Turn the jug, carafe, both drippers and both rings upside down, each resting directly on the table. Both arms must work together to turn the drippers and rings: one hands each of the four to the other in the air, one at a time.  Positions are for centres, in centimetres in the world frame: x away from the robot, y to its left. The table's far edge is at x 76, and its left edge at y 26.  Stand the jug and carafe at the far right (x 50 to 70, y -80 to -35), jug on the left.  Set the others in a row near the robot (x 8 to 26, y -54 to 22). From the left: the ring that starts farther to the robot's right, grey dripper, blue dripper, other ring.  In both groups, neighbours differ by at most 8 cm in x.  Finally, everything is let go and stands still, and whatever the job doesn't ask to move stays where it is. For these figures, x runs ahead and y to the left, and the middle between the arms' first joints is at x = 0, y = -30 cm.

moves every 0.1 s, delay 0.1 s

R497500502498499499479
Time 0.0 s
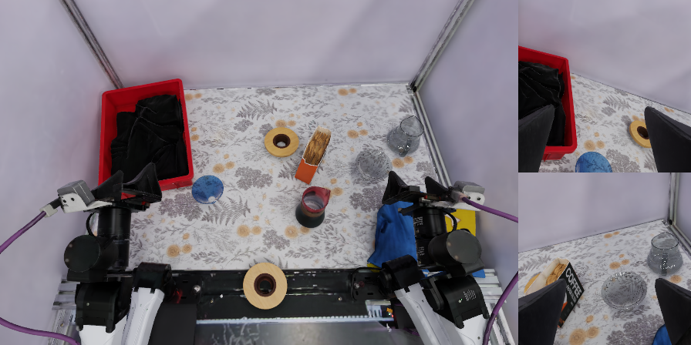C562 R582650330513487598597521490087 L428637329495480598592460497087

R494500504496497497479
R487501509492494494486
R481498512489491491500
R474493513488487489500
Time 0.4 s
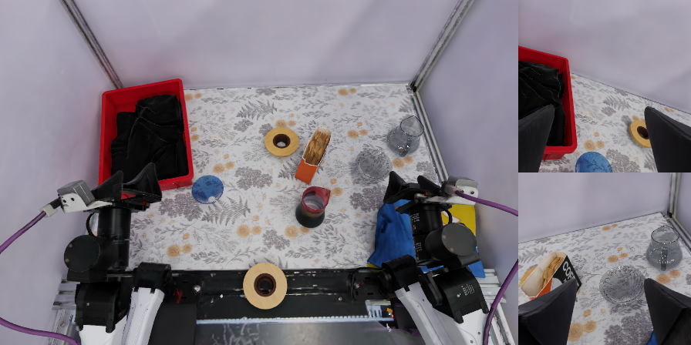C562 R580654333511494599598517490067 L428637329495480598592460497087

R470489514488485487500
R468490514489484487500
R467491514489483487500
R467491514489483487500
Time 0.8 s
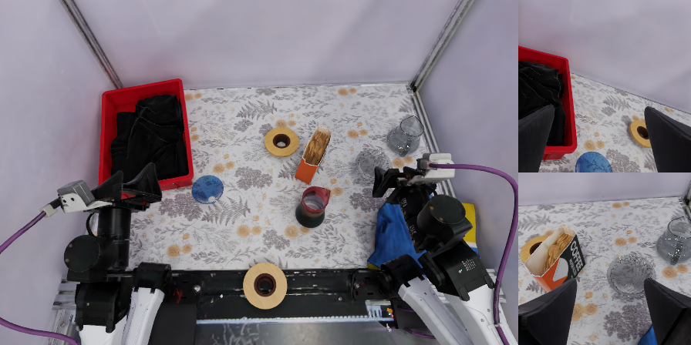C562 R572655339499510599600504501067 L428637329495480598592460497087

R467490515489484487500
R466490515490483487500
R465492515490483488500
R466493516490484488500
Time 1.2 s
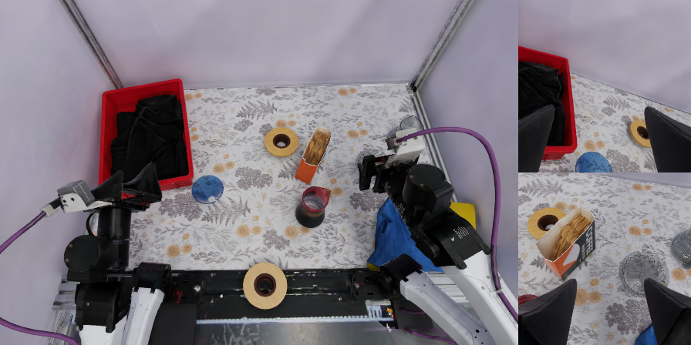C562 R562656345487527595598492516067 L428637329495480598592460497087

R465492516491484489500
R464493517491483489500
R465494516492483490500
R465497517491483490500
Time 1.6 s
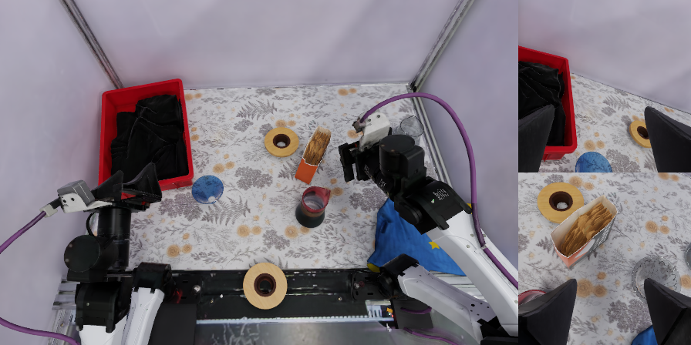C562 R551660351479544587593483531067 L428637329495480598592460497087

R464495516492483491500
R463496518492483491500
R463499518492484491500
R464502518492484491500
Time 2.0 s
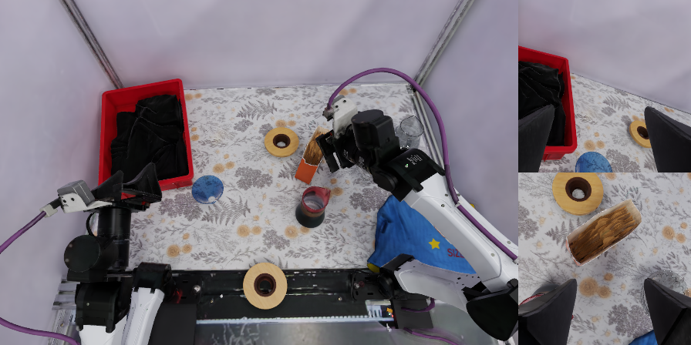C562 R542662357473556578587479545067 L428637329495480598592460497087

R464503517492484491500
R465505518492484492500
R465507518491484493500
R466509518491484493500
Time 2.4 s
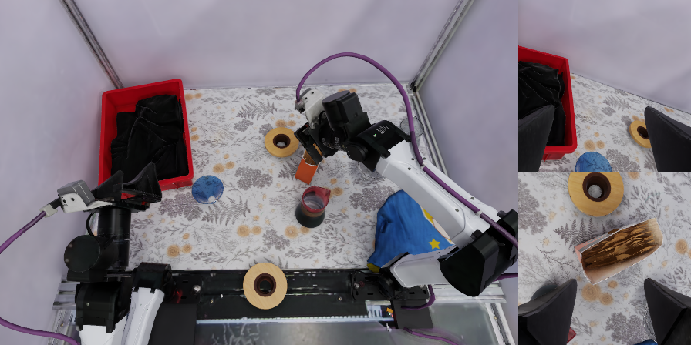C562 R531668365470569566577477560067 L428637329495480598592460497087

R466511517491484493500
R467514516491484494500
R469515515491485494500
R471517515491485495500
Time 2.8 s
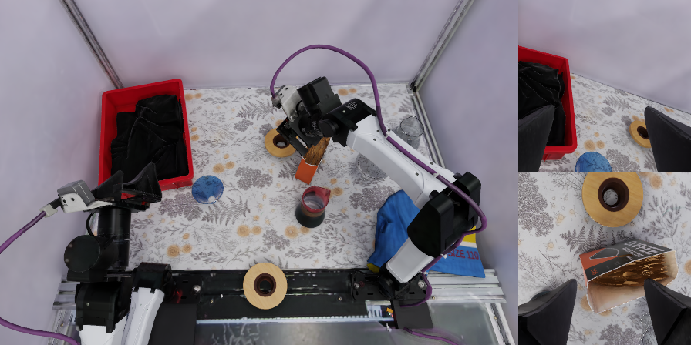C562 R523674372468577555568478570067 L428637329495480598592460497087

R472519515491485495500
R473521514490485496500
R475523513490486496500
R478524512490486497500
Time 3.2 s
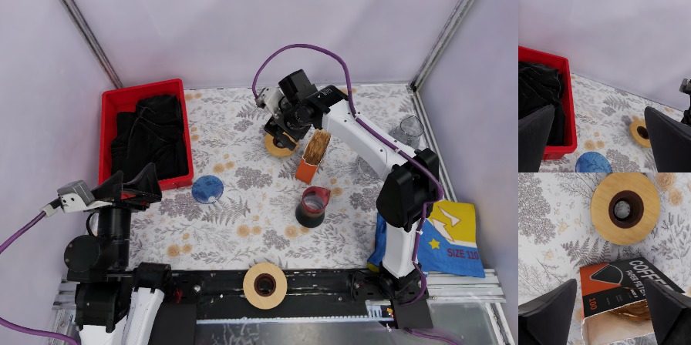C562 R515685380468585542557482580067 L428637329495480598592460497087

R481526511490486497500
R485525509490487498500
R488523508491489499500
R492517503492491499500
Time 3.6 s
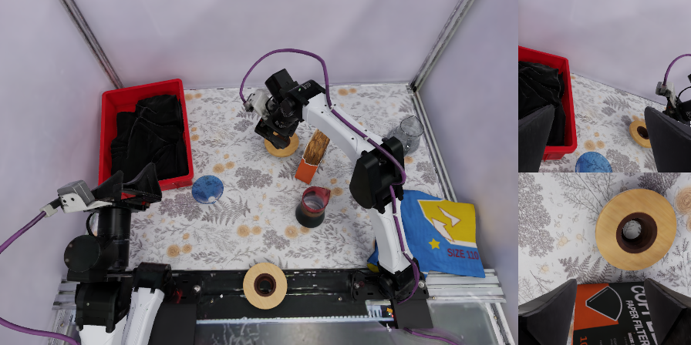C562 R509696386468590530547488587067 L428637329495480598592460497087

R495512502493492500500
R497507502494493501500
R499505501495494502500
R500504500496495501500
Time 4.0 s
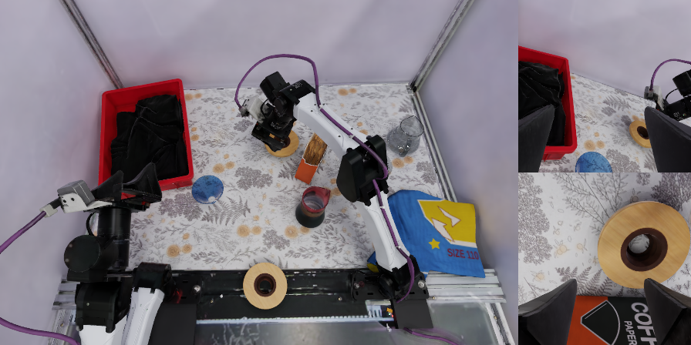C562 R507703387468592522541493591067 L428637329495480598592460497087

R500503499496496501500
R498500500497496502500
R498500500497497502500
R499501499497497502500
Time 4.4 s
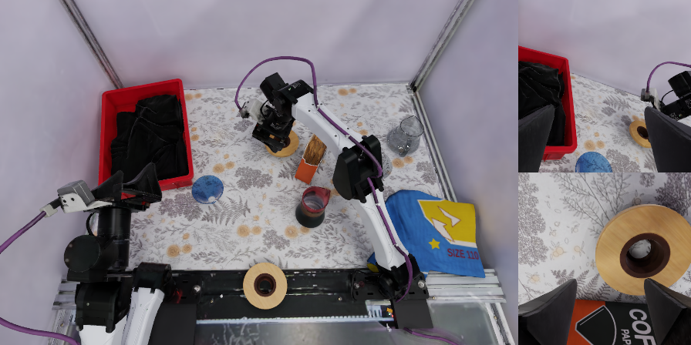C562 R507706388468593518539495592067 L428637329495480598592460497087

R499501500497497502500
R499499500497497502500
R499496499498498502500
R500494498498498502500
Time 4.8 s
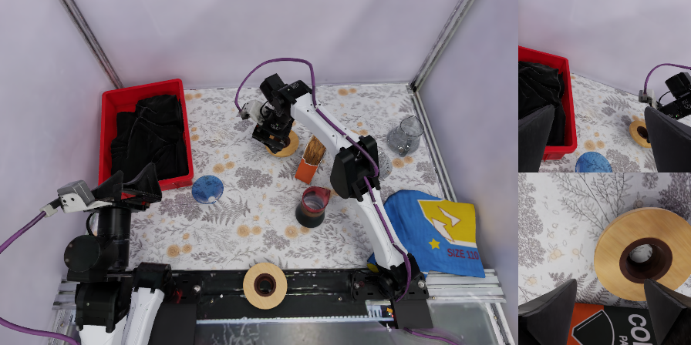C562 R507708389468593516538497593067 L428637329495480598592460497087

R500493496
R500493497
R499493498
R499494499
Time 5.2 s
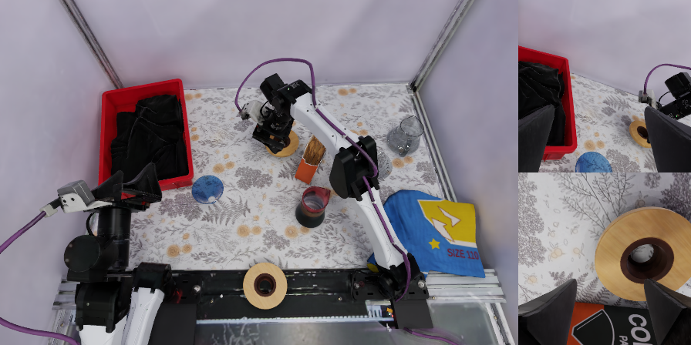C562 R507708388468593515537498593067 L428637329495480598592460497087

R500497499
hold
hold
hold
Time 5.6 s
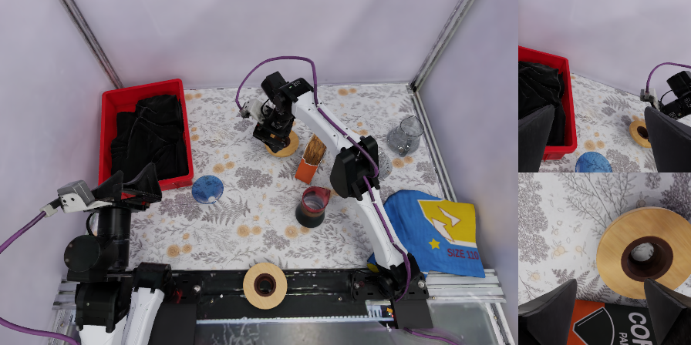C562 R507707388466593514536499593067 L428637329495480598592460497087

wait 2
R500506501
R500513501
R500522502
R500526502
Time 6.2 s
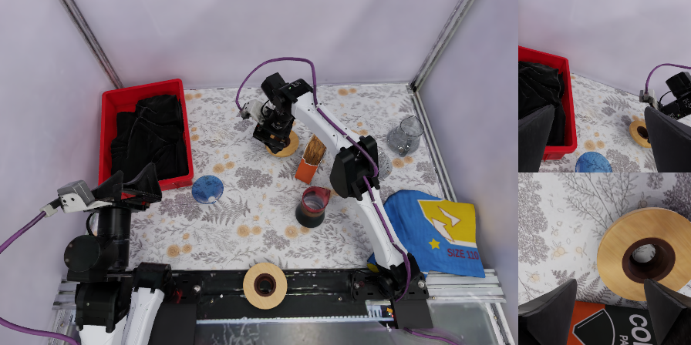C562 R507709388467593513536500593067 L428637329495480598592460497087

R498520505503500501500
R497513508504500502500
R497508508505501502500
R497505508505501502500
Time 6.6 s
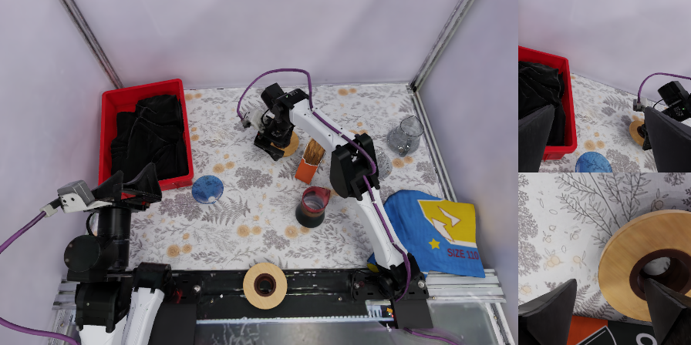C562 R507718387468594511536502593067 L428637329495480598592460497087

R498506505503501502500
R499504505503501502500
R499503505503501502500
R500505503
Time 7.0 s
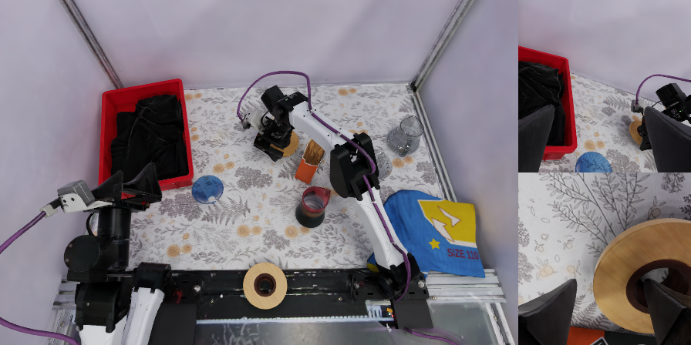C562 R507721388467594512536501593067 L428637329495480598592460497087

R499504503
R499501502
R499500502
hold
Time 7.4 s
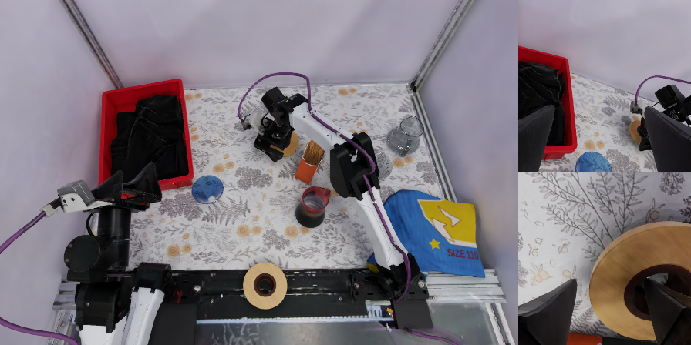C562 R507722389467593513536500593067 L428637329495480598592460497087

hold
R499498501
hold
R500497500
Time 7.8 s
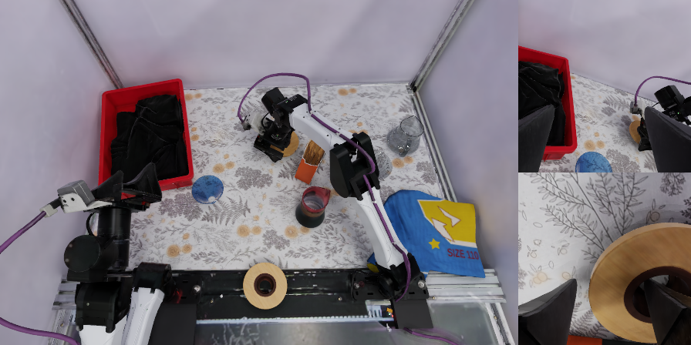C562 R507723389467593513536500593067 L428637329495480598592460497087

R500496500
R499494501
R499493501
R499493501
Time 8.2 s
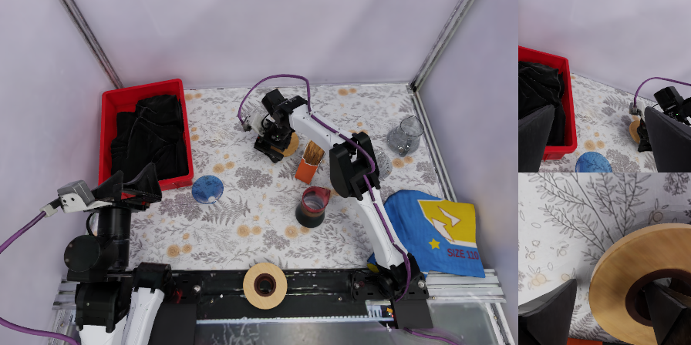C562 R507724388467593513536500593067 L428637329495480598592460497087

R499493501
R499494501
R499494501501500500460 L501499501500501499483
R499494501501500500460 L502499503501502498483
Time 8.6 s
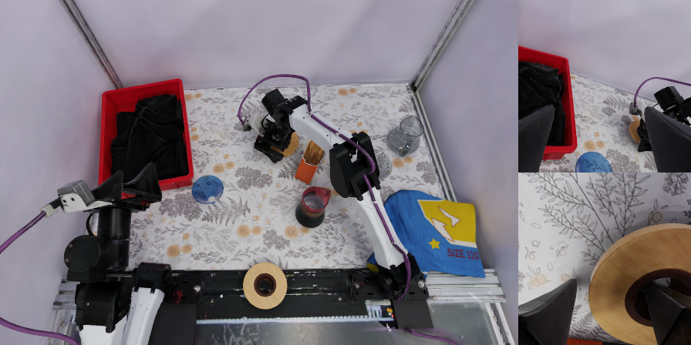C562 R507724389466593513536500593061 L428637329495480598592460497085

R500495500501500500460 L505497507501505496488
R500496500501500500460 L507496510502507493500
R500496500501500500460 L510494514502511490500
R500497500500500500460 L514493516503515488500
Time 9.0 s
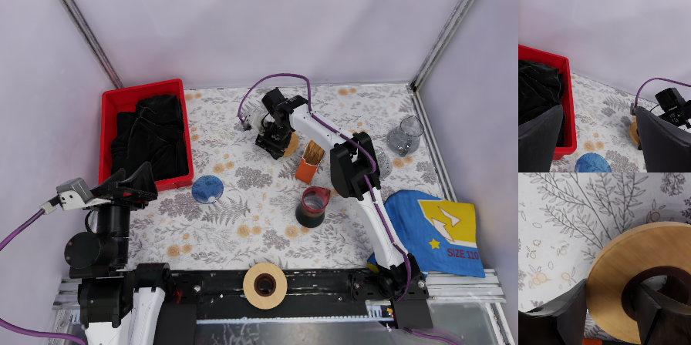C562 R507723389466593514536499593043 L427638330494481598591458497071

R500496500 L516491517504519486500
R500494500 L519490517505522485500
R496482497499501502490 L522491516505525484500
R492470495499503505490 L523490515506526483500
